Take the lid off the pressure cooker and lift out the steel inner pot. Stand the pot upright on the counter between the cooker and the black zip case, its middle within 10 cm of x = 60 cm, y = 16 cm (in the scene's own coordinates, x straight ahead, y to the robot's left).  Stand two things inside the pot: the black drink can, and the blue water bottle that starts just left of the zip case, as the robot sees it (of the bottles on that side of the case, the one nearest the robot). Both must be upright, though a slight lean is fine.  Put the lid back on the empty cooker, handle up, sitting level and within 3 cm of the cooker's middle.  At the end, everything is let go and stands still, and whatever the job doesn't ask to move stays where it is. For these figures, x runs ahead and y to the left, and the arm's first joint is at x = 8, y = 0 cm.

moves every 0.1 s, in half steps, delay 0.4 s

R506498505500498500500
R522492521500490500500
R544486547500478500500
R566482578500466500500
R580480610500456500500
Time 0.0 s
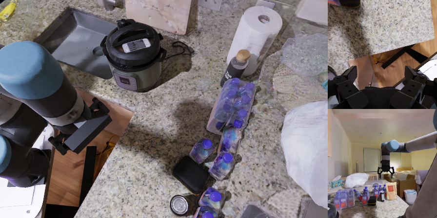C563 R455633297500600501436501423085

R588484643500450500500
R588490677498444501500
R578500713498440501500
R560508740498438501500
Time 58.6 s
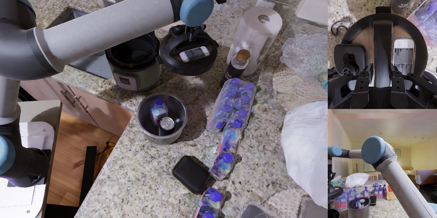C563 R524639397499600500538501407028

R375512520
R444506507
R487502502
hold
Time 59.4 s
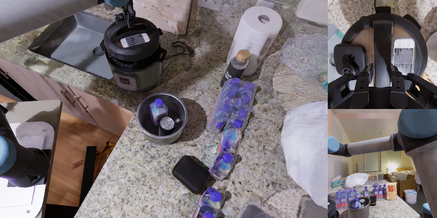C563 R472640414500600500538501407028

R500534500
R500530500
R500524500
R500518500
R500514500498500501514
R500512500
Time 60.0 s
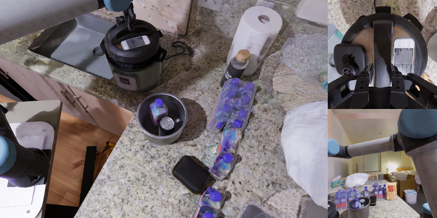C563 R472644414500600501538501407028

R498512501498500501516
R498510501498500501509
R497498499498500501518
R499484498498500501517
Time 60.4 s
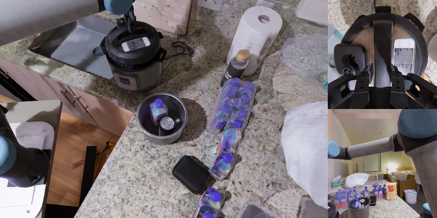C563 R472646414500600501538501407031

R500474500498500501515
R500472500
R500470500
R500472500
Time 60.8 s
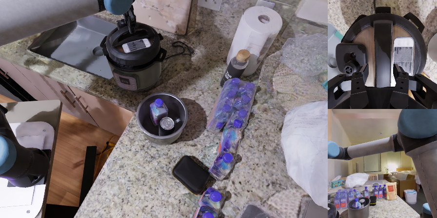C563 R471645414500600500538500407052

R500470500
R500476500
R499488498
hold
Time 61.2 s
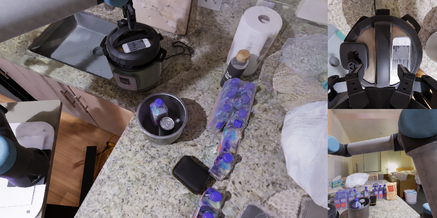C563 R471640414500600500538500407060

hold
hold
hold
R502488457
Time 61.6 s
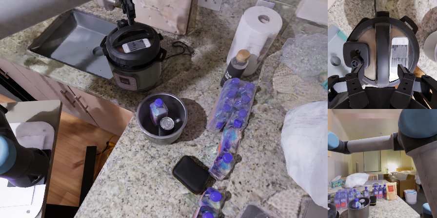C563 R472636414500600500538500407060

R498464366
R485450287
R477460304
R483482398
R495496472
hold
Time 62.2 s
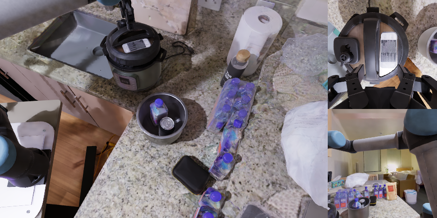C563 R471632400500600500538500407060

hold
hold
hold
hold
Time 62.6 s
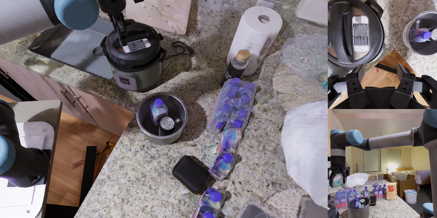C563 R468628381500600500538500407060

hold
hold
hold
hold
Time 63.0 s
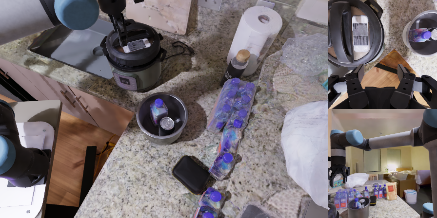C563 R468628381500600500538500407060

hold
hold
hold
hold
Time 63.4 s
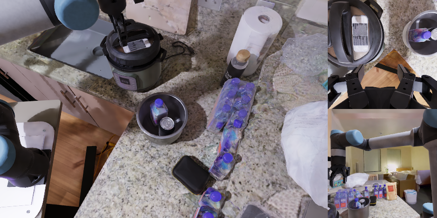C563 R469628381500600500538500407060

hold
hold
